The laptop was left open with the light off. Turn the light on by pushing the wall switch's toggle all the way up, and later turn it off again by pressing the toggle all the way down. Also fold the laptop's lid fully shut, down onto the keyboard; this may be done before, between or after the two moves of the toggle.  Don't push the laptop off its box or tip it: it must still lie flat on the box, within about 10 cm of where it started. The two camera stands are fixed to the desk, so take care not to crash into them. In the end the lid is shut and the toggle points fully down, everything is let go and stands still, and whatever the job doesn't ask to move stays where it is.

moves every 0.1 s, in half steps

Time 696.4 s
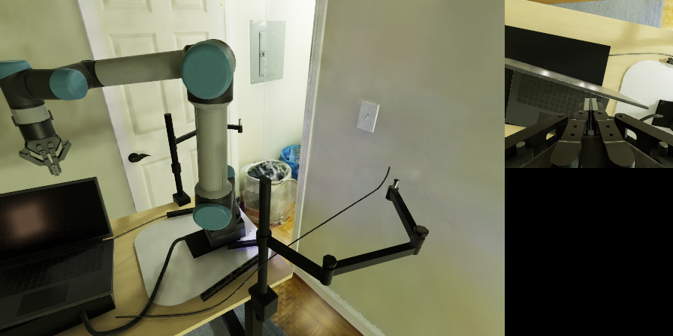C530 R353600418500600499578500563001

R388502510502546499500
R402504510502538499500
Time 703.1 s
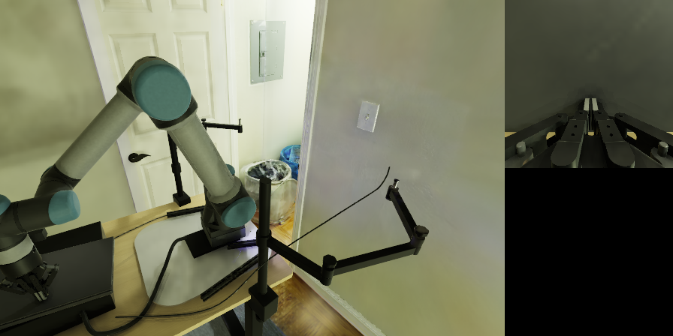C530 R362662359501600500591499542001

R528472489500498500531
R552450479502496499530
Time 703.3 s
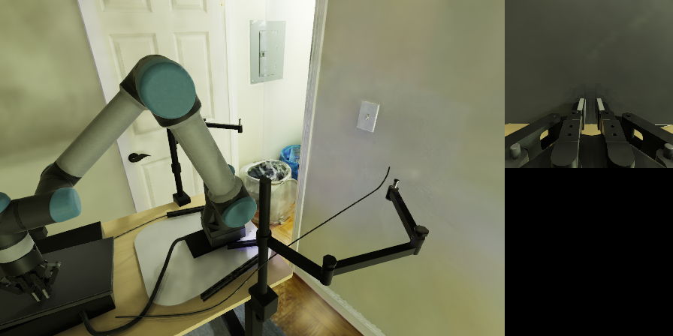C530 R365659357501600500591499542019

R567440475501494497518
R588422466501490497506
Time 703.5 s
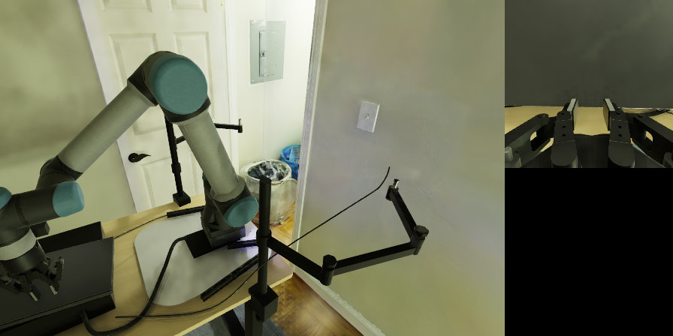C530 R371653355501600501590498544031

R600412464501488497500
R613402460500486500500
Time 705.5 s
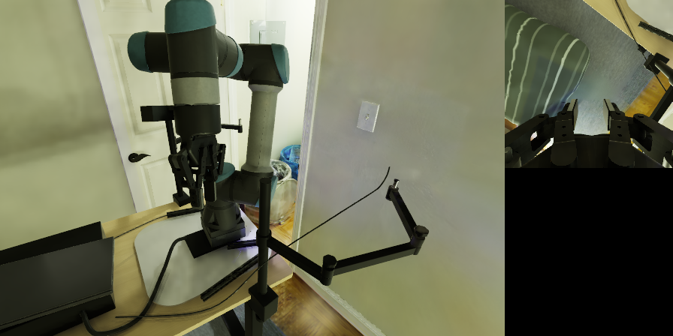C530 R487568342504595470538526589031

R647432527476464497500
R646436531475462495500
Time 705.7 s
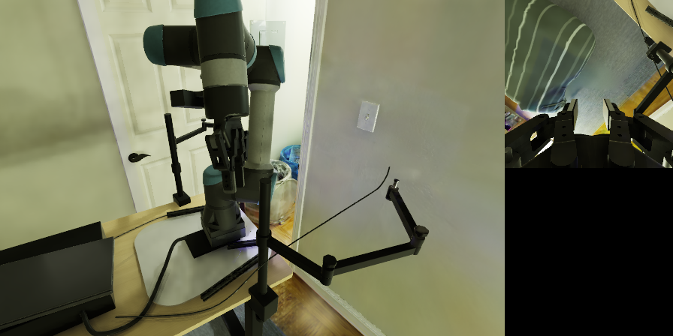C530 R500562345509593464528532590031

R647440535475460493500
R650448543474458491500
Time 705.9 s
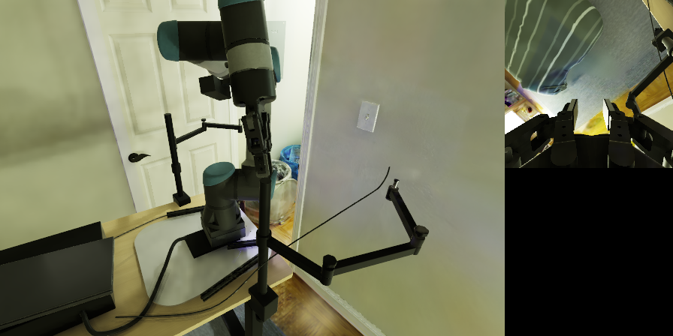C530 R514557348516589458517539590031

R651454547474458491500
R651460553476458489500
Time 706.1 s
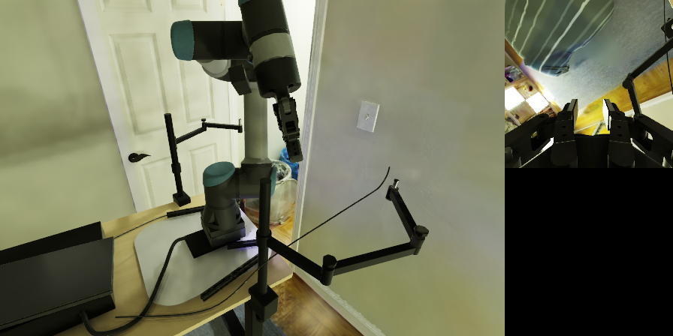C530 R527552353525585453506547588031

R650464556475458487500
R648472564477456486500
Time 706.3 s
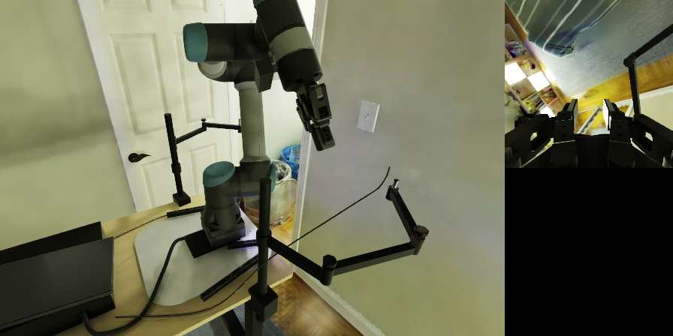C530 R541549358535580451497553585031

R646478569476456484500
R642486579478456484500
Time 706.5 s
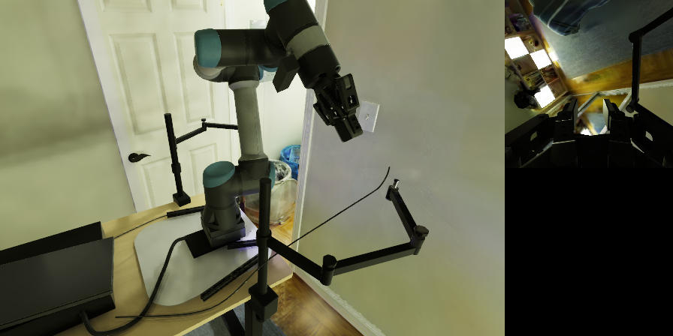C530 R554547365545574451488560579031

R642490583478456482500
R638496591480454483500
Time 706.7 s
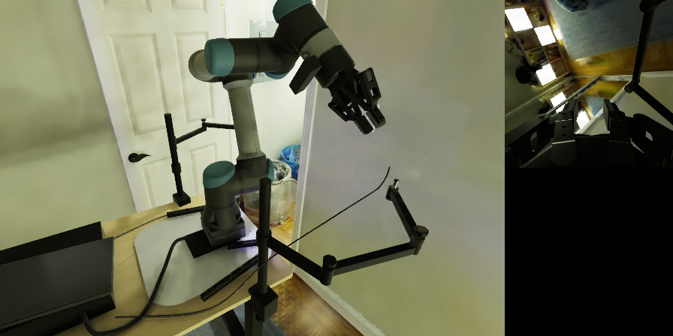C530 R567545372556568453481566572031

R633502596481454481500
R625510605484456482500
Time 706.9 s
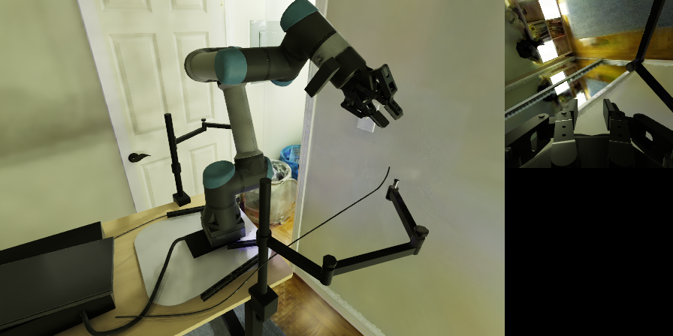C530 R579545381567561458475572565031

R619516611483456480500
R611522620486456481500
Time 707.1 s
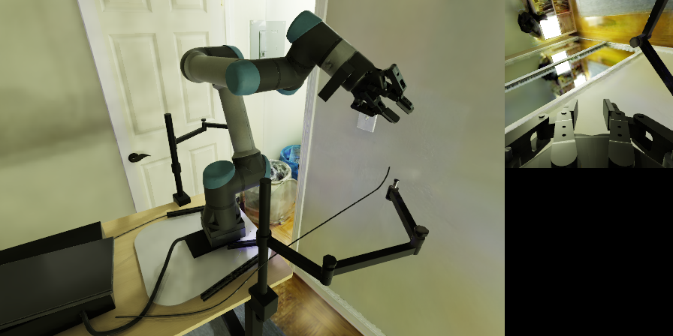C530 R590546392576555464471577557031

R606526624486456481500
R594532632488458481500
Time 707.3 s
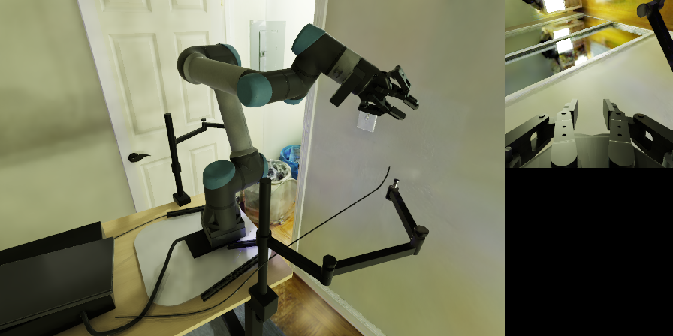C530 R597547401582550471469580551031

R586536634488458481500
R574540642488458481500
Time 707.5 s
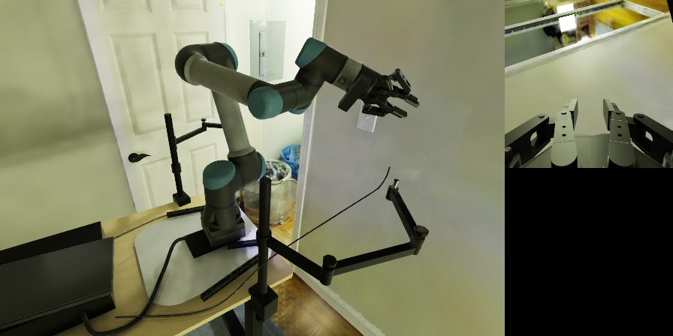C530 R606551416589541483468585541031

R569544646488458483500
R556548650490458482500
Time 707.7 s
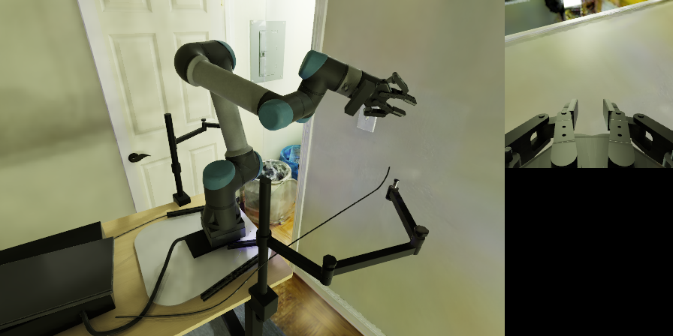C530 R612554429593535493469589533031

R548552651492460482500
R534554653492460482500
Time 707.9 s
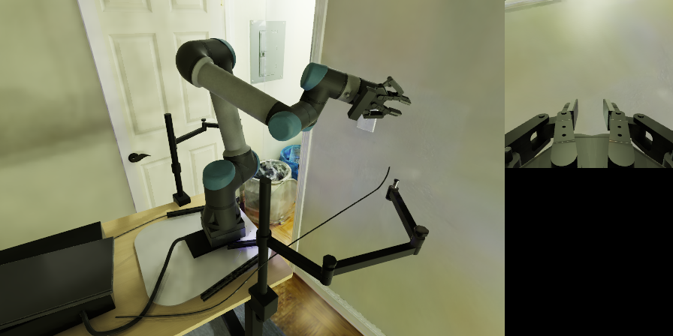C530 R616558443596529504471592527031

R527556653492460482500
R515560655492460482500
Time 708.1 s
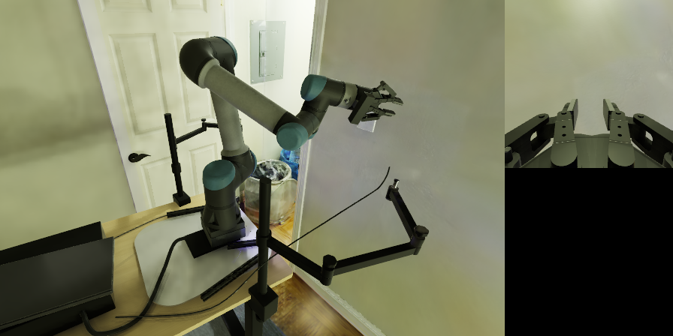C530 R618563457596523516474594521031

R509562654492462482500
R498566654492464482500
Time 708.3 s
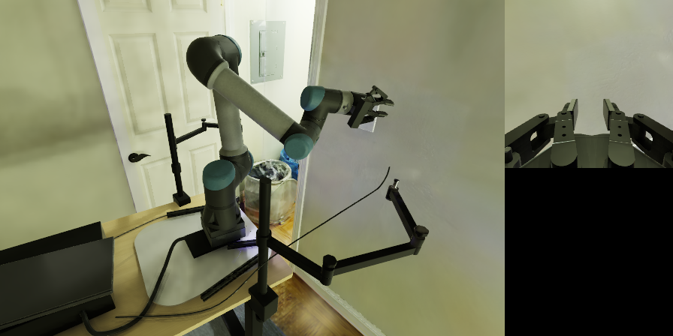C530 R619568471595518527478596515031

R493568651492462482500
R486576647491462480500
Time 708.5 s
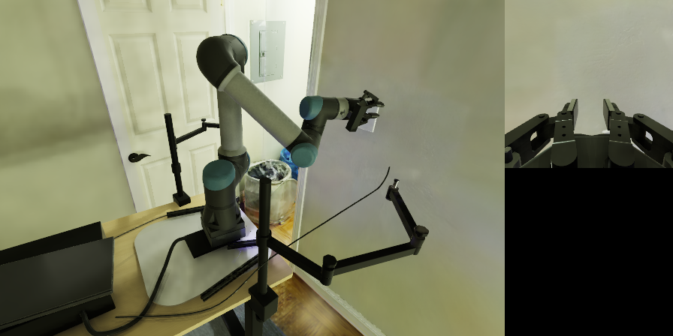C530 R618573485592513538482598510031

R483578646491464480500
R479580634492468482500
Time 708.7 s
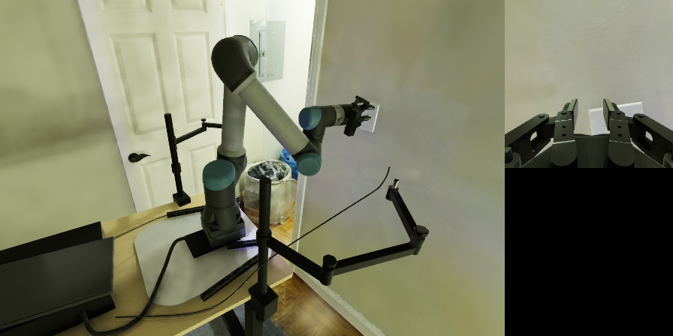C530 R616580498588507547489599506031

R478578624493470483500
R481572598493476485500
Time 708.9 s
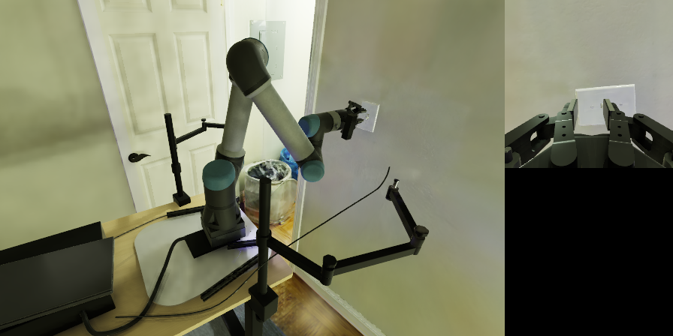C530 R614586509583504555494600503031

R484564583496480487500
R490548556497486490500
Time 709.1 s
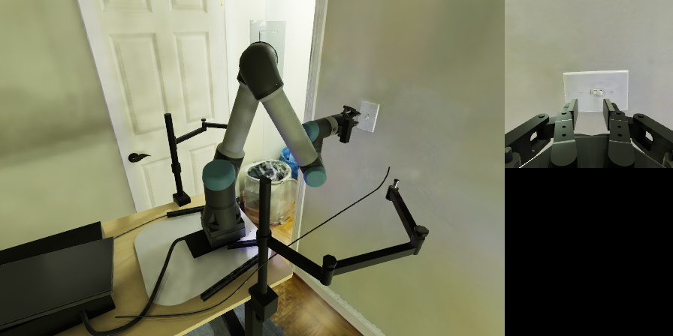C530 R613592516580501560498600501031

R492538542498490494500
R496522522497494497500
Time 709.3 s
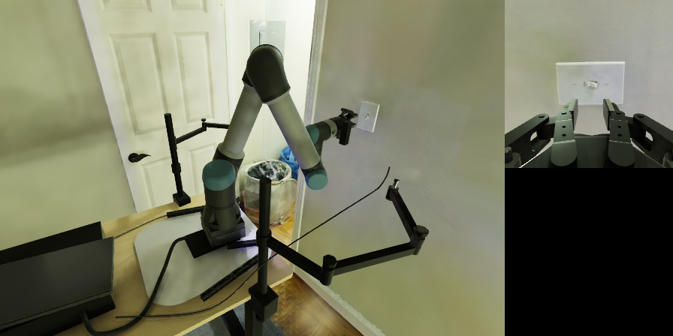C530 R612594519579500562500600500031

R499512511
R503504501
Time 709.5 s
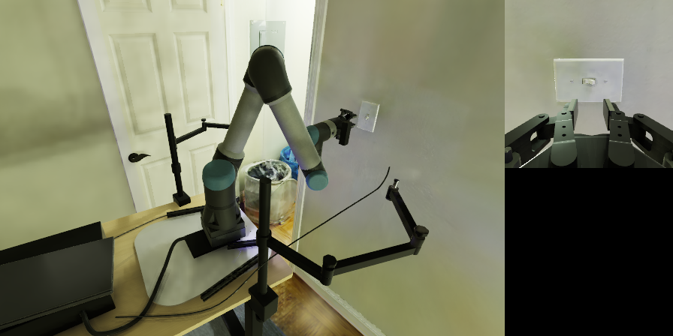C530 R612595520578500563500600500031

R502506499
R502506499
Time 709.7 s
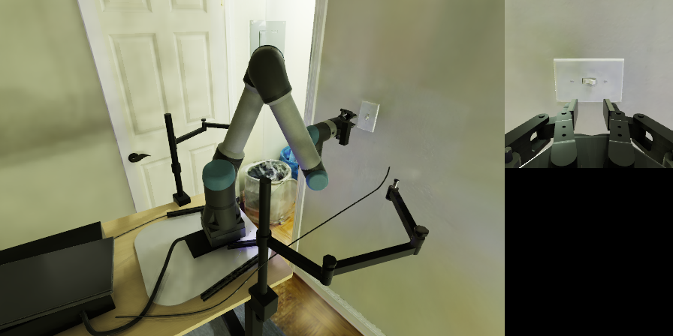C530 R612595520578500563500600500031

R502506499
hold
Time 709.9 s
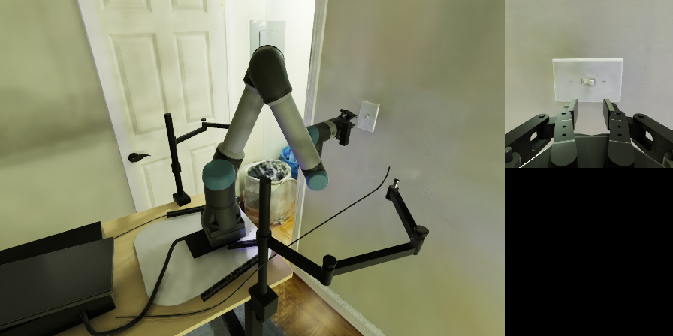C530 R612595520578500563500600500031

hold
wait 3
R511500503
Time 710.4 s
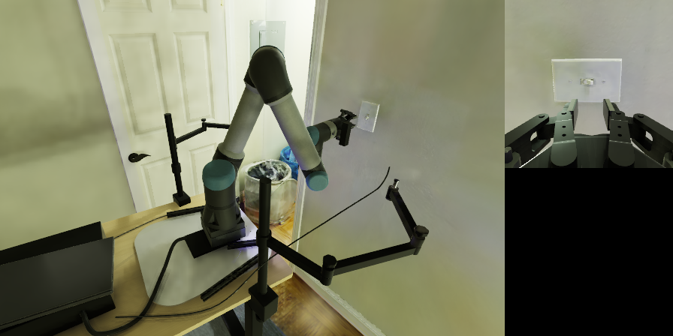C530 R612595520578500563500600500031

R525500505
R543500511503502501500
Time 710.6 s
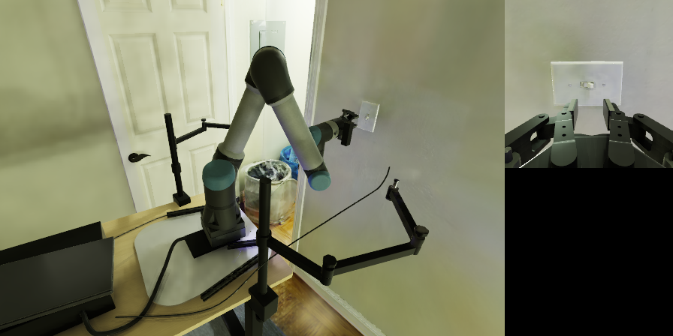C530 R615595520578500563500600500031

R553500515
R552500519
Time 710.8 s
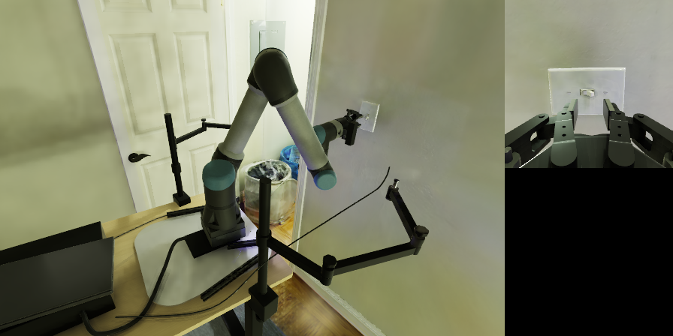C530 R620595521579500562500600501031

R544502520
R532502521
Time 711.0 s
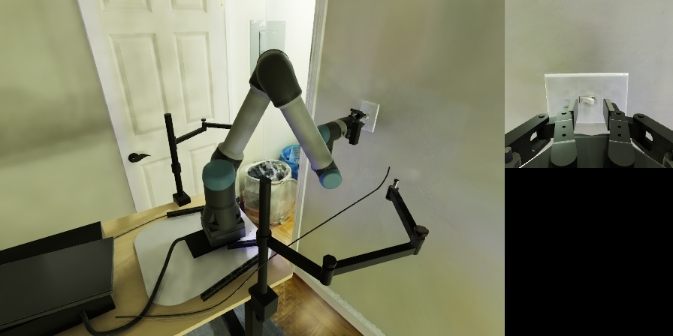C530 R624595523579500562500600501031

R526500521
R519500519
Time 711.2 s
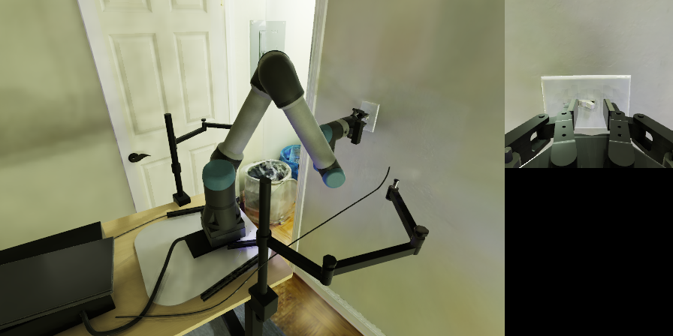C530 R626595525579500562500600501031

R516500516
R510500512
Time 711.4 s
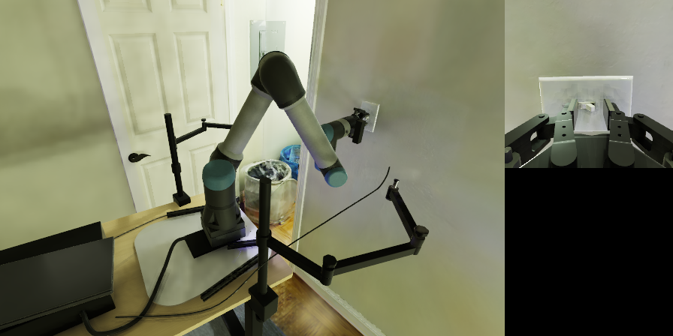C530 R628595526579500562500600501031

R507500508
R502496506
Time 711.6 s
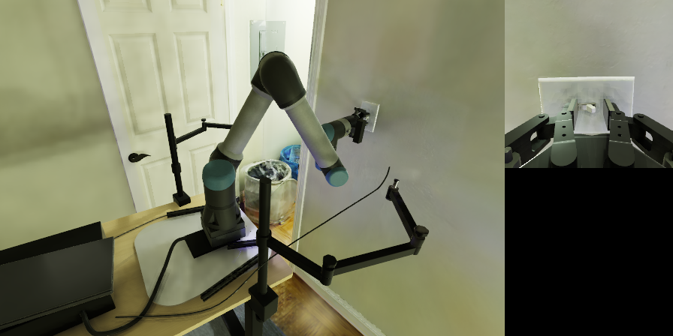C530 R628595526579500562500600501031

R502492506
R499488504
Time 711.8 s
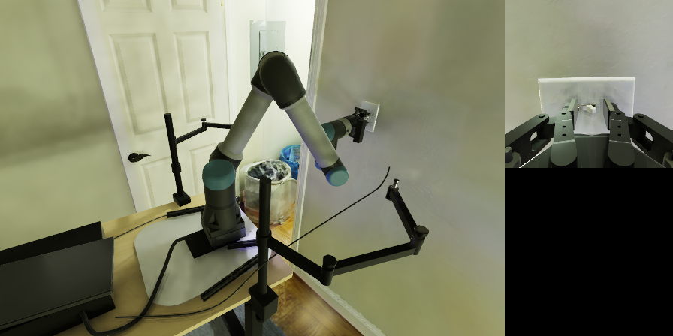C530 R629595526579500562499600501031

R499482503
R497480503
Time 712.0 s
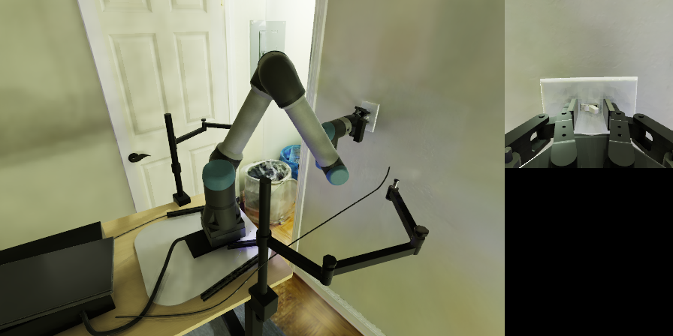C530 R629594526579500562499600501031

R497480503
R497480503
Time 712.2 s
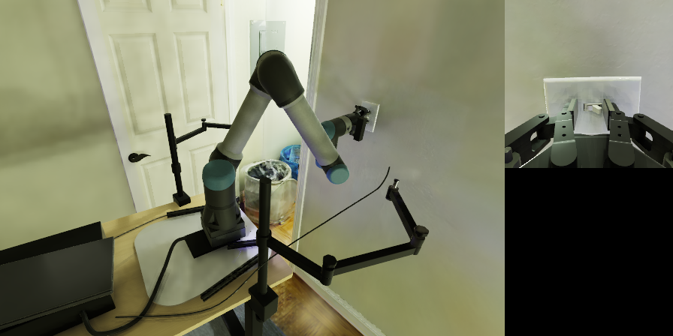C530 R629593526579501562499600501031

R496480501
R496478501
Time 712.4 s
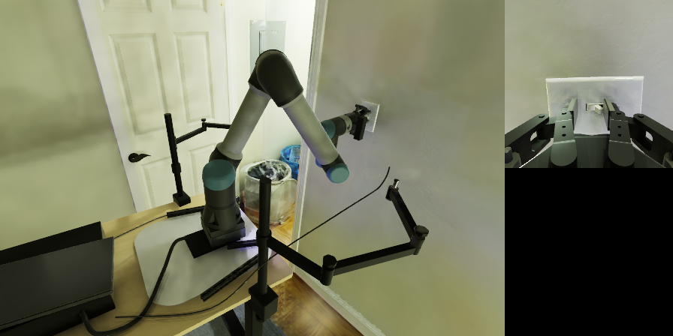C530 R629592526579501562499600501031

R496478499
R496478499
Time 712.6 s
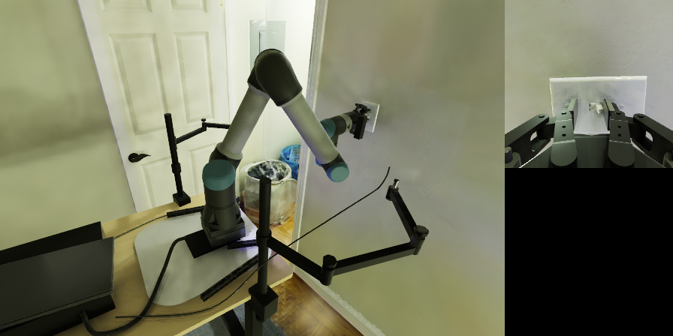C530 R628591526578501562499600501031

R496482499
R496486501
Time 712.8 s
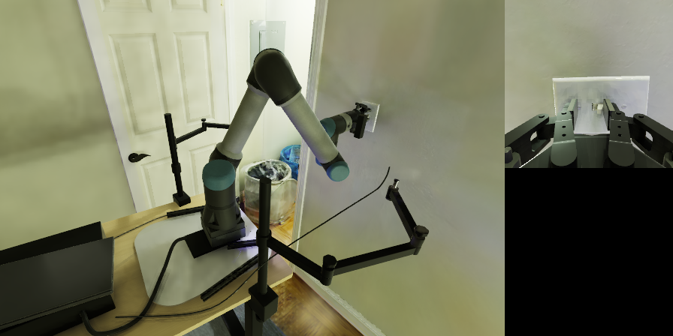C530 R628590526578501562499600501031

R496488501
R496490501
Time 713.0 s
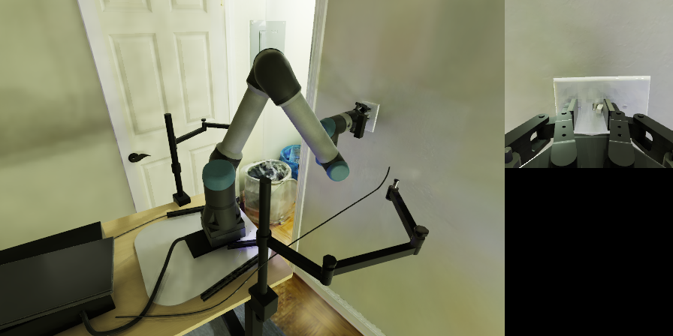C530 R628590526578500562499600501031

R496490501
R498494501
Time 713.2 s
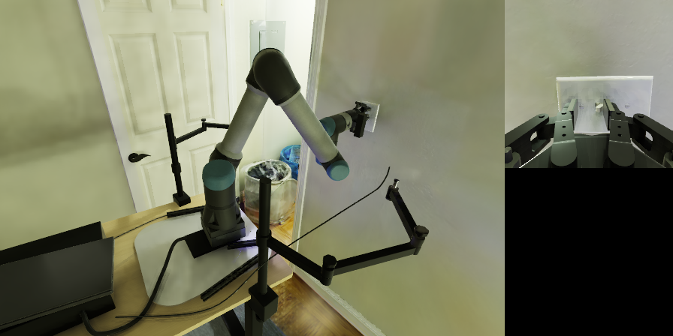C530 R628589526578500562499600501031

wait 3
R501506502
R501512502
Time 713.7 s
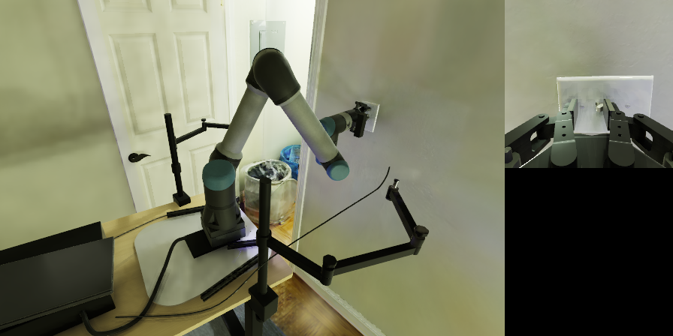C530 R628589526578500562500600501031

R501520502
R503524501
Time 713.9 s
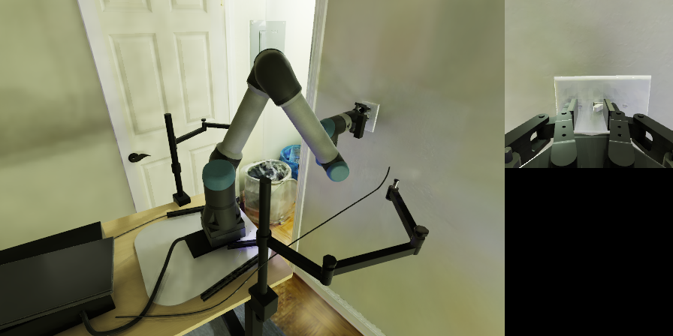C530 R628590526578500562500600501031

R503528501
R501526502
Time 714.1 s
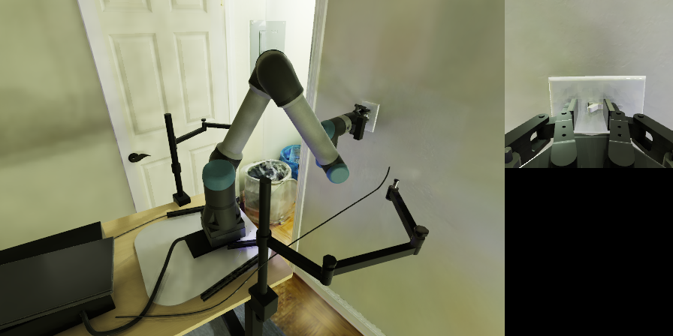C530 R628592526578499562500600501031

R501524502
R501524502
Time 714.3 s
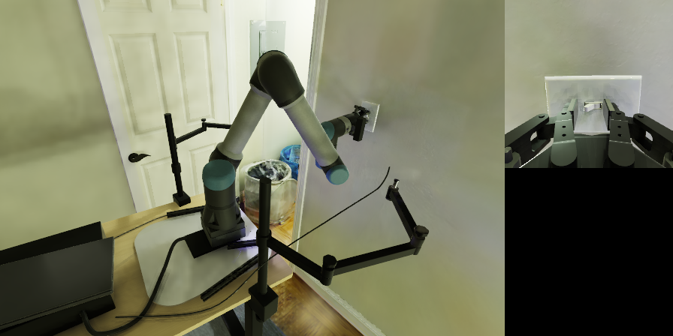C530 R628593527578499562500600501031

R503524501
R501522502
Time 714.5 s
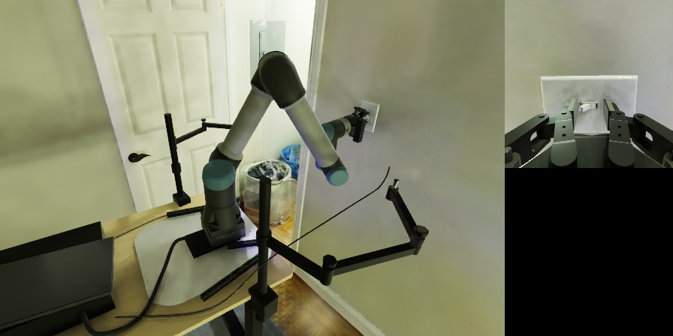C530 R628595527578499562500600501031

R501522502
R500524500
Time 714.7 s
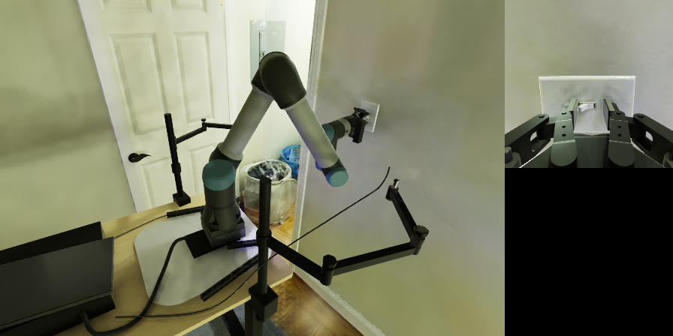C530 R628595527578499562501600501031

R500526500
R500528500
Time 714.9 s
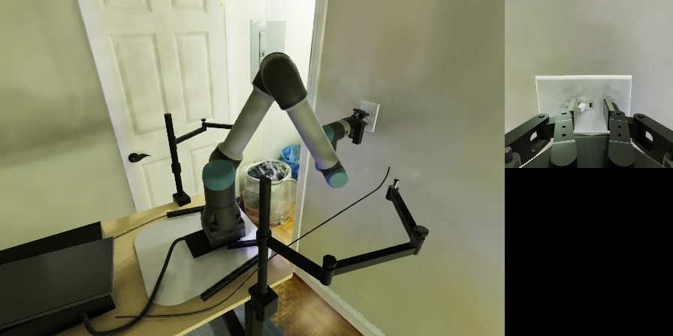C530 R628597526578499562501600501031

R500524500
R500522500
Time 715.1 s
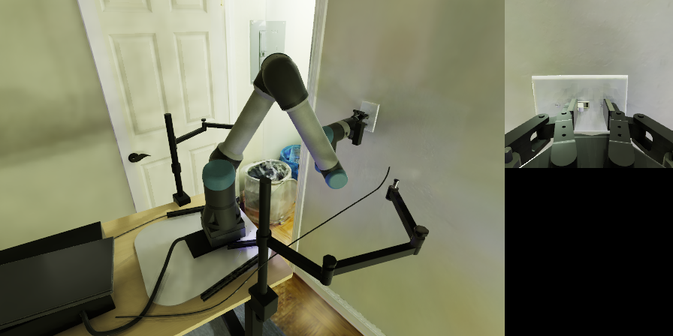C530 R628598527578499562501600501031

R502518499
R502516499
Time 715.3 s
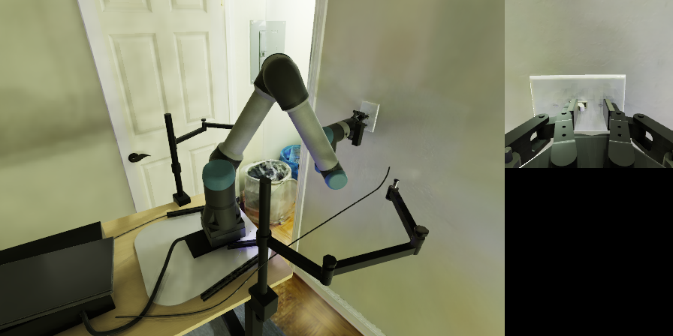C530 R628598527578499562500600501031

R502512499
R502510499
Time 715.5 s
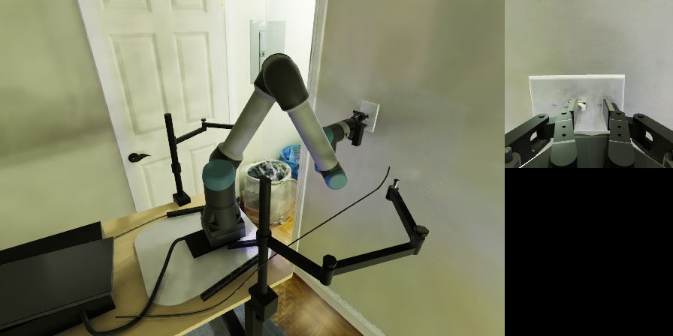C530 R628598527578499562500600501031

R502510499
R502510499
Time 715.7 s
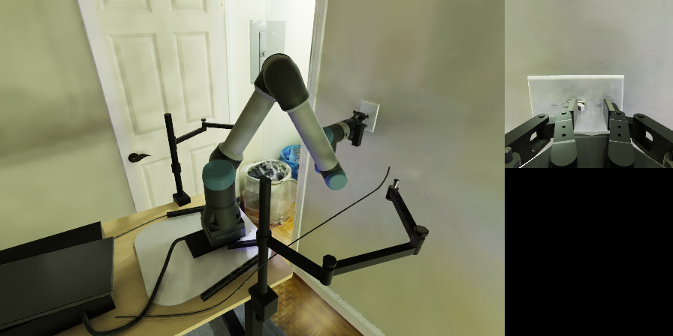C530 R628599527578499562500600501031

R502508499
R502508499
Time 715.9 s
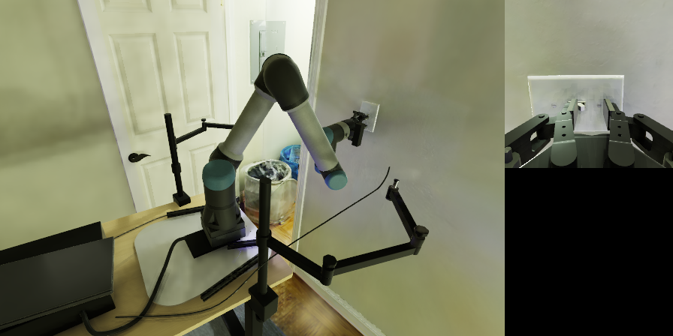C530 R628599527578499562500600501031

R488502489499500503540
R474496479499500503540
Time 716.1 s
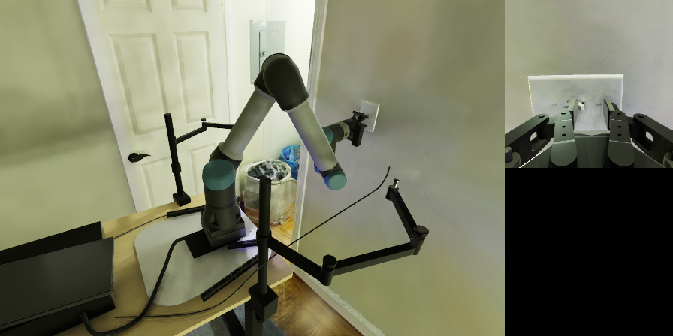C530 R626599526578500562500600500038

R454494462501500502540
R444494455500500500540
